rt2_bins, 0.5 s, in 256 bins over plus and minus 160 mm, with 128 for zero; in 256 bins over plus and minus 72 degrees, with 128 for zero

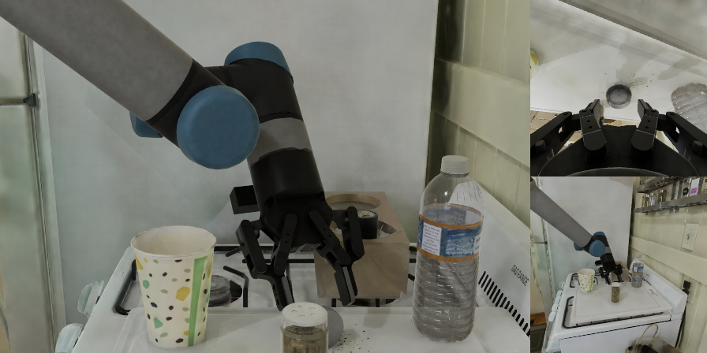R 544 32 121, 8 -64 -76, 99 12 1, 58. Camera 347 -569 429, 22 94 -27, 97 -23 0

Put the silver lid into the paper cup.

0 129 124 131 160 118 63 82
